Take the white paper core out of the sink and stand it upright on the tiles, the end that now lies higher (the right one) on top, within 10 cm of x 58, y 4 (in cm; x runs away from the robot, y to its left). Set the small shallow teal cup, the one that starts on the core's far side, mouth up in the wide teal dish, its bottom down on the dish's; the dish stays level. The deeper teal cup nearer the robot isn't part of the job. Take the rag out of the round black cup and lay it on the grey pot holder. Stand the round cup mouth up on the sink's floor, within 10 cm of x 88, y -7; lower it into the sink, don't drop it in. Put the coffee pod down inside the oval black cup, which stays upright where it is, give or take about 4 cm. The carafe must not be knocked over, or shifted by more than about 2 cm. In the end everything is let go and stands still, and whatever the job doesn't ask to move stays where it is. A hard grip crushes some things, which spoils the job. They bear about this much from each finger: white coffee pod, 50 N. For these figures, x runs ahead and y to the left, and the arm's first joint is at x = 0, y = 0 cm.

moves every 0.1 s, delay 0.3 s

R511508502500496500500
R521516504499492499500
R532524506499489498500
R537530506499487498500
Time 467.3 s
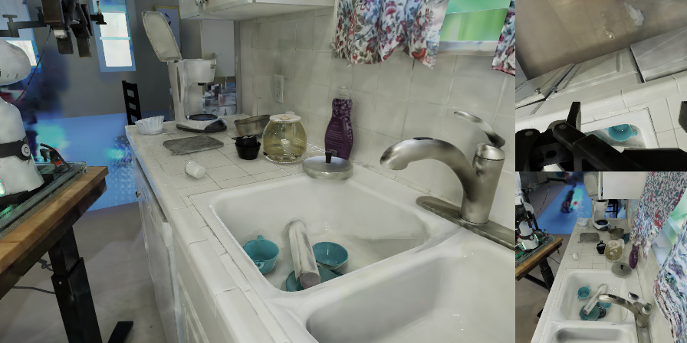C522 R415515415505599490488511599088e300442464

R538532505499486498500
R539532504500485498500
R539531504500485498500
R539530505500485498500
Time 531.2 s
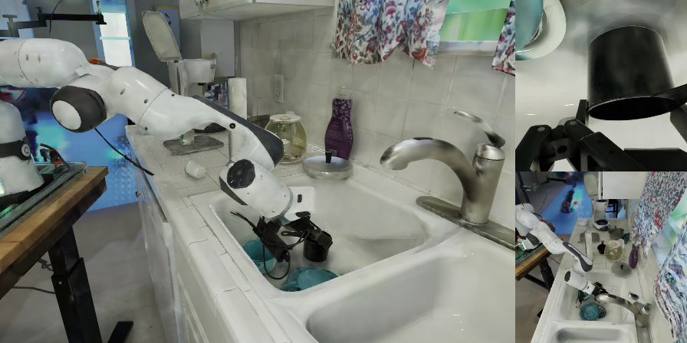C522 R545632443561569539452493587079e406536447

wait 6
R498488500
R497477499
R490464495501500503500
R482453491500500507500
R471452488500501512500
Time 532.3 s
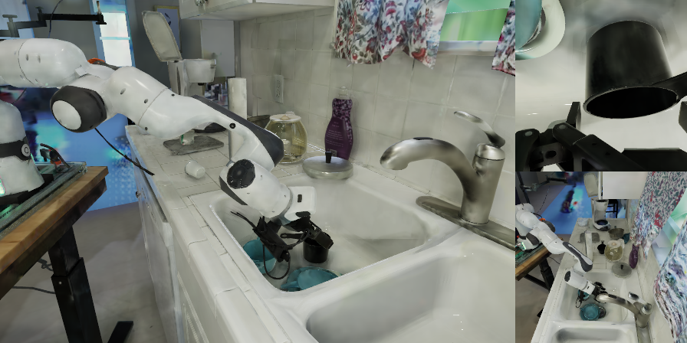C522 R546631443561569539452492588088e406535447

R460456486500502518500
R450462486501503522500
R444467485500504524500
R442469486500505524500
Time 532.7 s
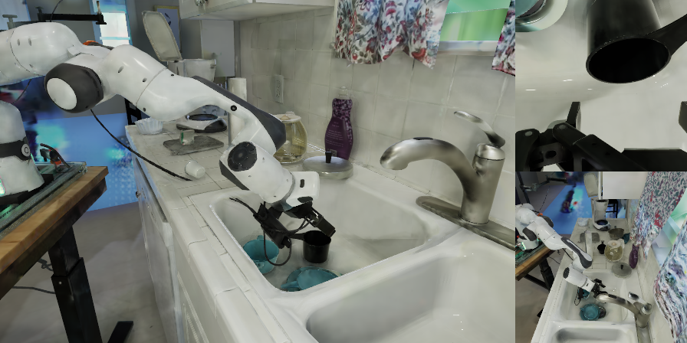C522 R545620441559570540453490588088e407522445

R442469488499506524500
R442468491499507524500
R442468493499507523500
R442468495498508522500
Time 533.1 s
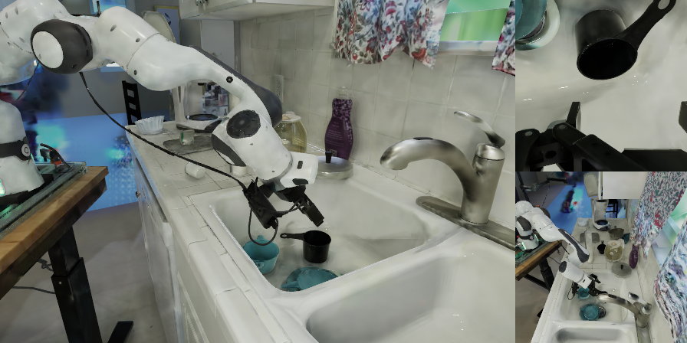C522 R535610438546579540458479589088e406505443

R442468495498509521500
R442469497498510521500
R442469499498511520500
R442470502497513519480
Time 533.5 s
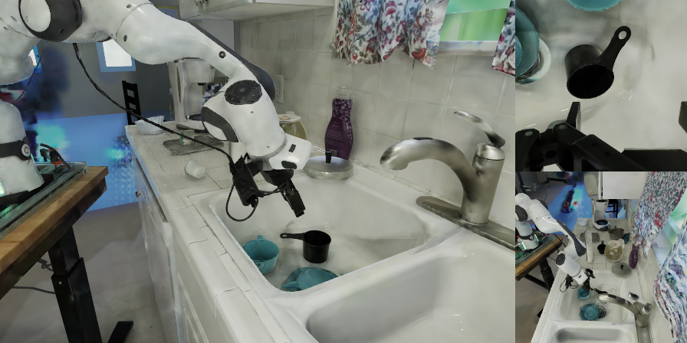C522 R523602436532586539469471590088e403491446

R442471504497514518480
R441472508496515517483
R441473510496516516493
R441475513495517514500
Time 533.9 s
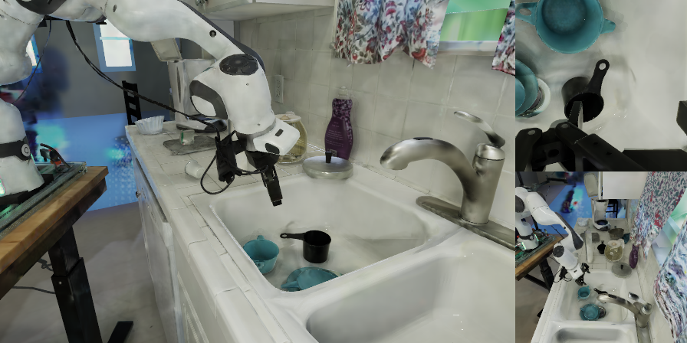C522 R510594436520591536484466593080e398479449

R441477515494518513500
R442479518493520511500
R445481519492521509500
R447483521491522508500
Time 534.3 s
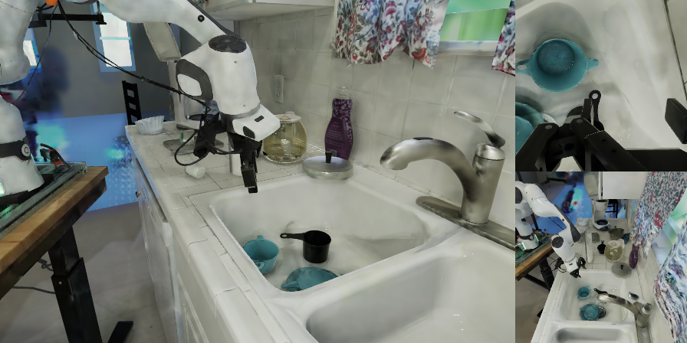C522 R497588440512594532502467594068e392468455

R448485522491522506500
R449486523490523505500
R450486524490523505500
R452486525490523505500
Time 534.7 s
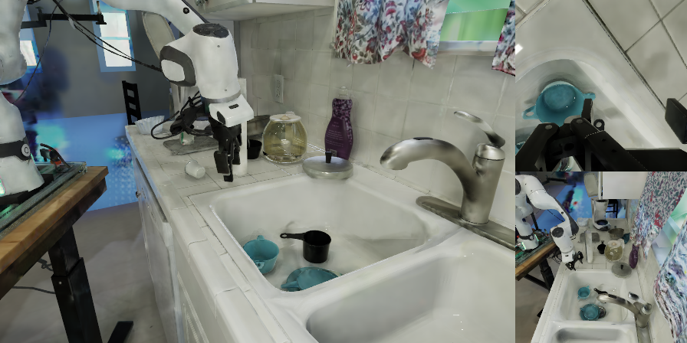C522 R484585447508596526524473593068e384458461

R455486524491523504500
R466488516493517502500
R471489514493516501500
R476490510493515501500
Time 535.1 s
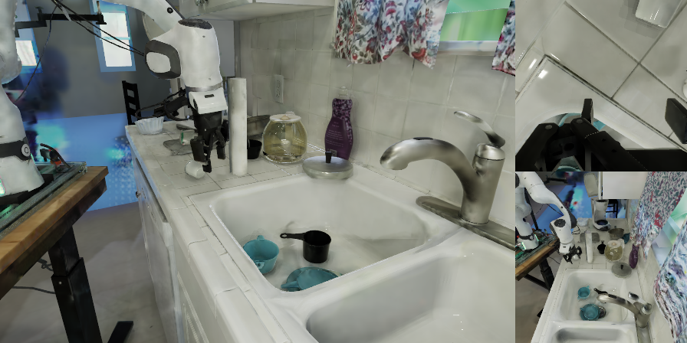C522 R472583456505599516545483588068e374451467

R479491510493514501500
R482491510494513501500
R488492506495509500500
R495493504495508499500
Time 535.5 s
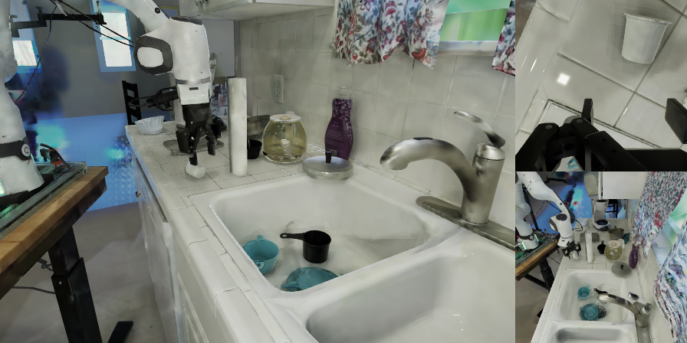C522 R463582462503599510558490581068e368447469

R499494503495507499500
R502496503495507499500
R503496504495507500500
R504497504495507500500
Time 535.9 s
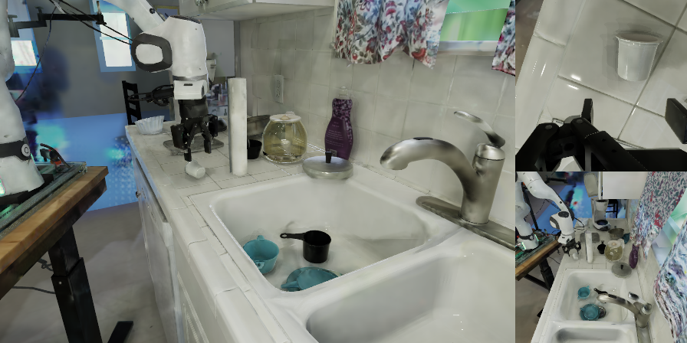C522 R460581466501600506565495576068e365446470

R505497504495507500500
R506497501496505500500
R506497498496504500500
R506498495497503500500
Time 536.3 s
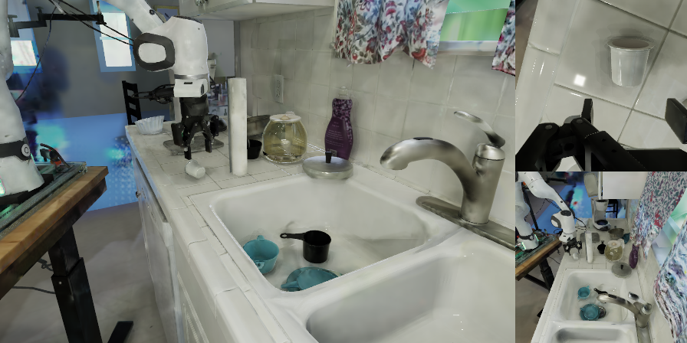C522 R460581468500600503569497572068e365445472

R505498494497502500500
R505499494497502500500
R505499495497502500500
R504499496
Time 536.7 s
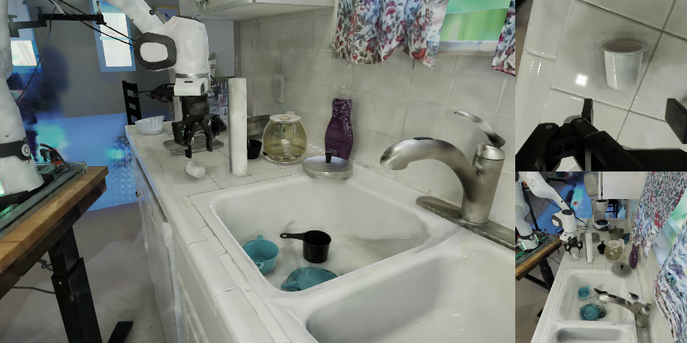C522 R460581470501600502571498570068e365445472

R503499498
hold
hold
hold
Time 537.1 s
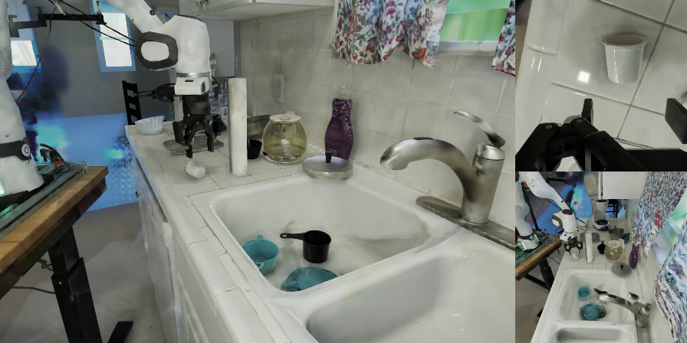C522 R461580468501600500572499569068e365446472

hold
hold
R493509508500498500500
R487518515500496501500
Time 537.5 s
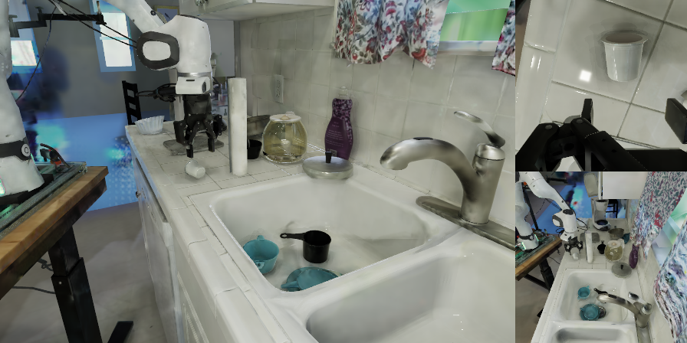C522 R462580468501600500572500569068e366446473

R483528519500495501500
R483534520500495500500
R489533514501497498500
R494530509502498498500
R498523505502499497500
R500517503503499497500
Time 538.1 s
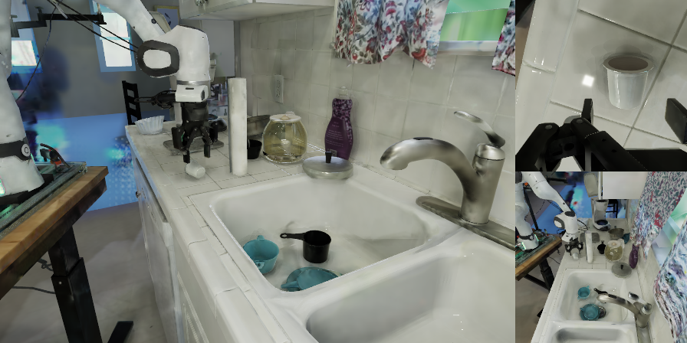C522 R457587473498600498569503572068e368447475

R500512502503499497500
R500509502503499497500
R500505502503499497500
R500503502503499497500
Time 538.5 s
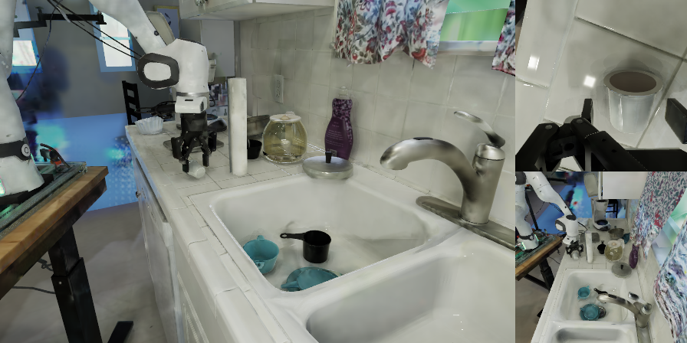C522 R456594474497600497569504572068e371450477

R500502503503499498460
R500502503503499498460
R500502503503499498460
R500502501503499498460
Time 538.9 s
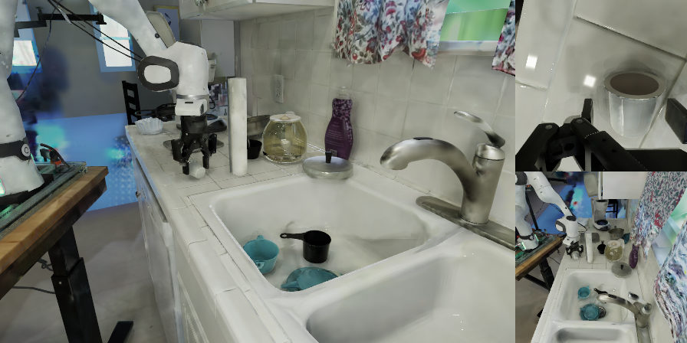C522 R456595474498600497569504572067e372450477

R499501500502499498460
R499501500501500499461
R497501500501500500461
R497501500500500500461
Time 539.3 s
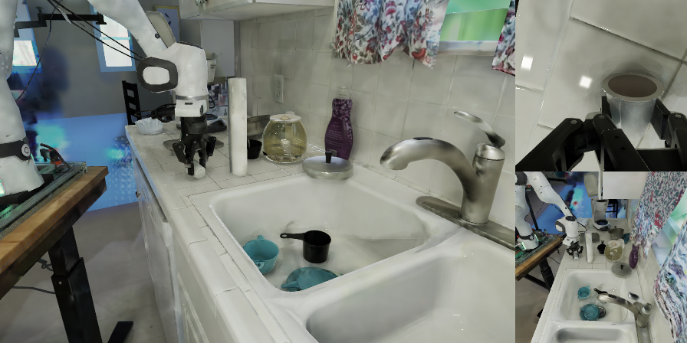C522 R457595474499600499569501573039e372450477

R497501500
R497501500
R497501500
R497501500
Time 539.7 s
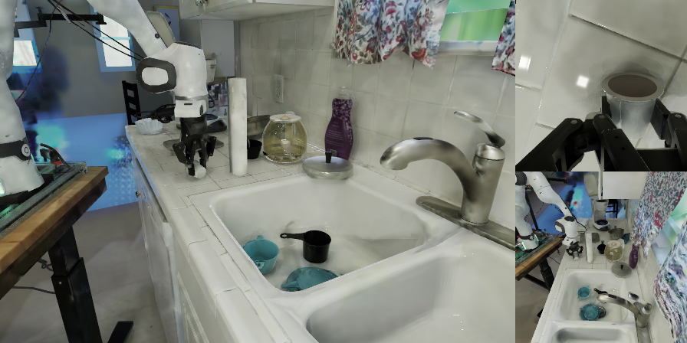C522 R457595474500600500569500573039e372450477

R497491500
R497482501
R497467500
R499452500
R501443500
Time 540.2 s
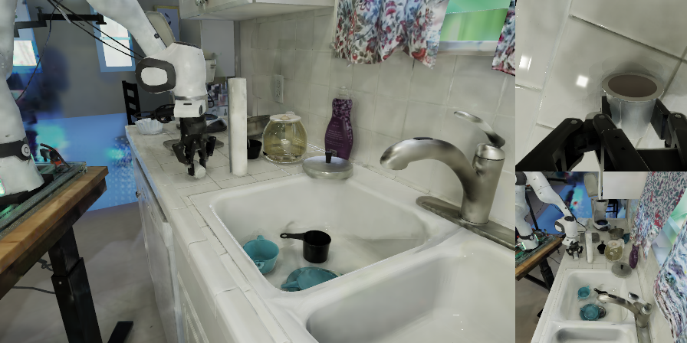C522 R457595474501600500569500573039e371450476

R500439500
R500454499
R500469498
R499483497
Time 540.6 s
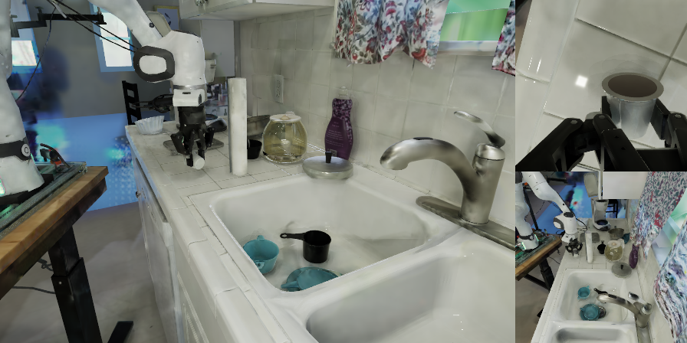C522 R456586475500600501567499574039e366446474

R499491497498502501490
R500493497498502501490
R502492497498502501490
R503491498
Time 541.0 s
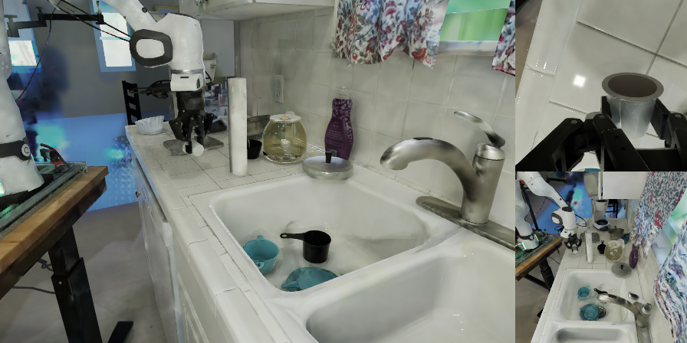C522 R456579475501600502567498574039e361443471

R503492499
R504494500
R503497500
hold
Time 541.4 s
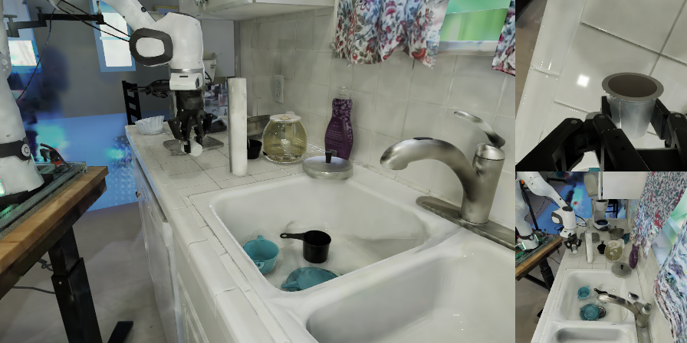C522 R456578475500600500568500573039e360443472

hold
hold
hold
hold
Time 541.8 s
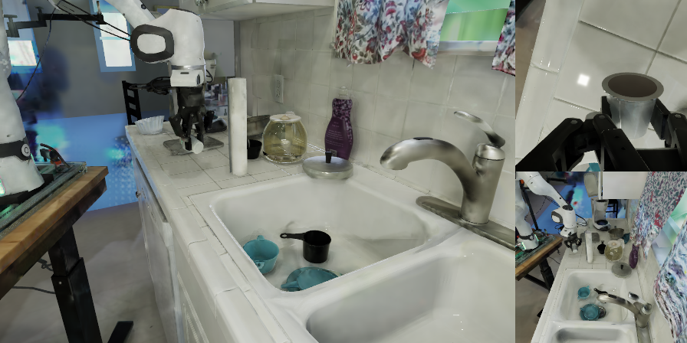C522 R456576475500600500569500573039e360443471

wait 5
R506498511498495497490
R513495522497490495490
R520492533496486492490
R524491540495484490490
R526491541495484490490
R527492540495484490490
R529494539496484490490
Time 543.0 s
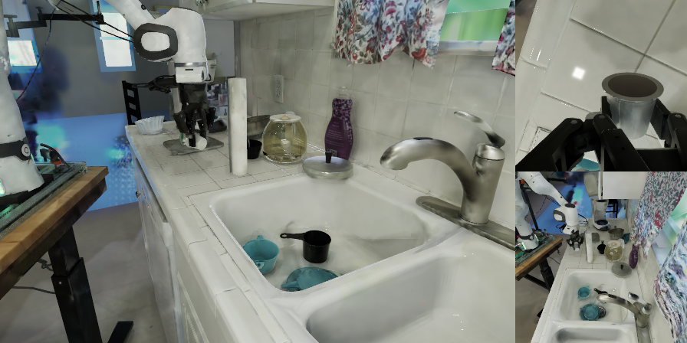C522 R459575480503600497561500579039e359443473

R531495538496484490490
R532496538496484491490
R533497538496483492490
R534498538497483492490
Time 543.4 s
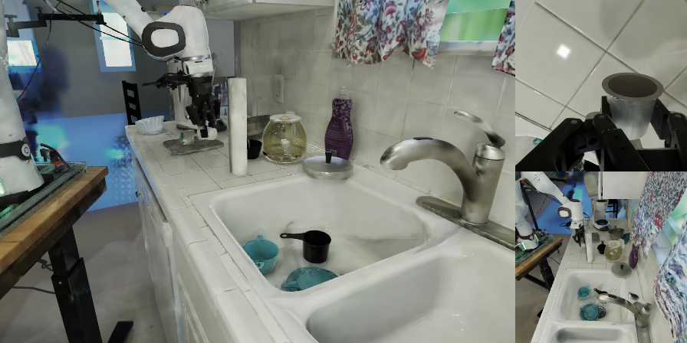C522 R466571493513599493546500589039e360444476

R536500538497483492490
R538502537497483493490
R539504536497483494490
R541507534498483496490
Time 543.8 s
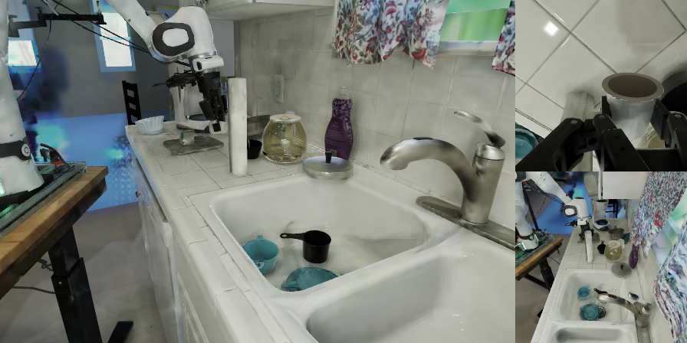C522 R473570504522597492533501595039e363446481

R543510532499484497490
R545516528500486498490
R545521525501488500490
R537531518502492501490
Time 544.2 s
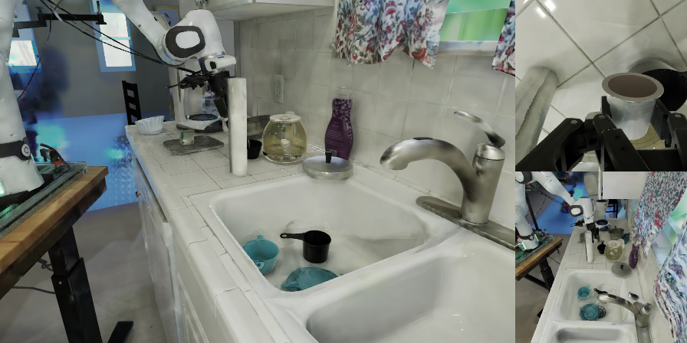C522 R483570514527596492518503598039e369450486

R528537513503494501490
R517530509503496501490
R512527508503497500490
R509523507504497500490
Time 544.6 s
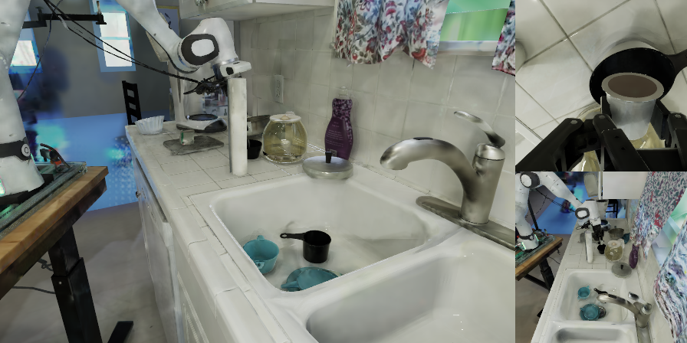C522 R493576520528596493508505600039e377457490

R507521507504498499490
R506515506504498499490
R505513505504498499490
R505511505504498499490
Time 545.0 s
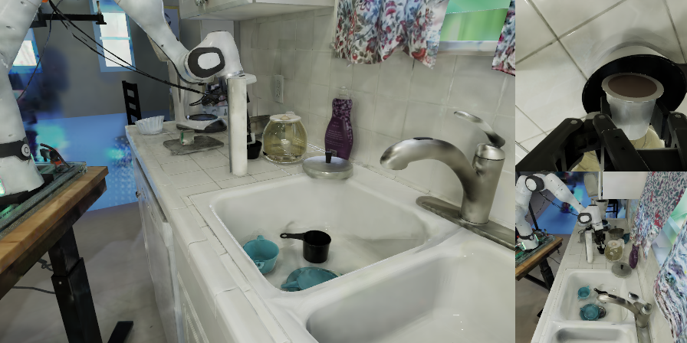C522 R495585521527596493507506600039e382463492

R505510505504498499490
R505510505504498499490
R505510505504499499490
R505510505504499499490
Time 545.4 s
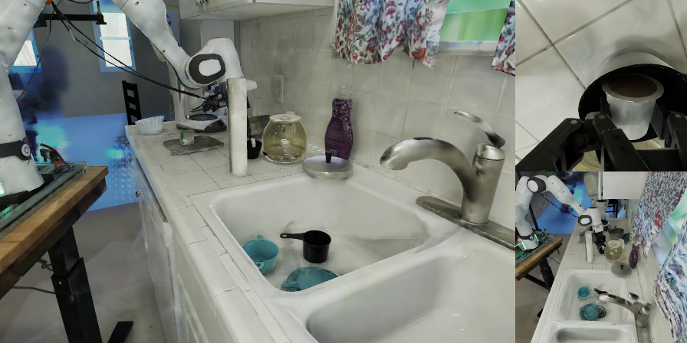C522 R495589521527596493506506600039e384465493

R505510505504499499490
R505507505504499499490
R505505505504499499490
R504503505504499499490
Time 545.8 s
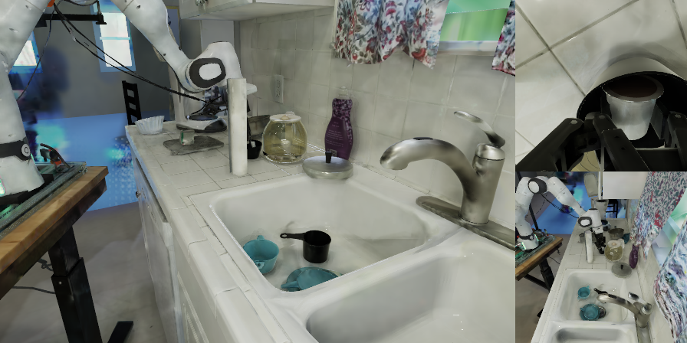C522 R495592521527596493506506600039e385467493

R504503504504499499490
R504503504504499499490
R503503504504499499490
R502503503503498499490
R501503502
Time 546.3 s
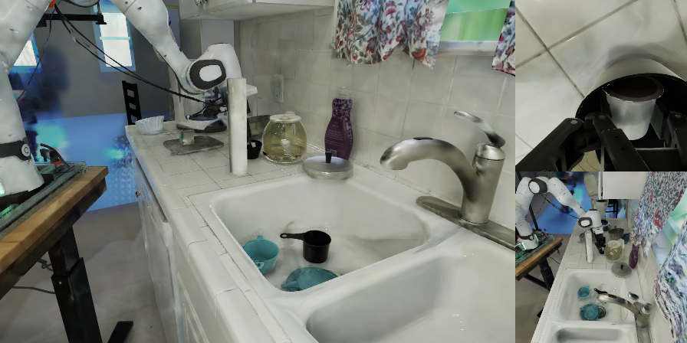C522 R496593521527596493506505600039e385467494

R500503501
R498503501
R498503500
R498503500
